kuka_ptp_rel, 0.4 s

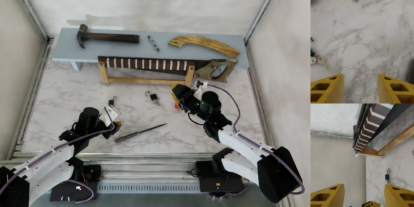R joints 28 57 20 27 -16 77, 285 -107 194, 72 67 -18, -1 -25 -97, 41. L joints -29 49 13 -3 10 13, 215 141 67, 56 -54 -62, -72 -69 -5, 33. Camera -178 8 958, 47 -5 -88, -4 -100 3

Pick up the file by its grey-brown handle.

R: PTP_REL {A1 4.83, A2 1.11, A3 0.63, A4 5.93, A5 2.92, A6 7.11}
R: GRIP(40.4)
L: PTP_REL {A1 -5.60, A2 7.01, A3 4.20, A4 -2.90, A5 2.41, A6 2.40}
L: GRIP(32.4)
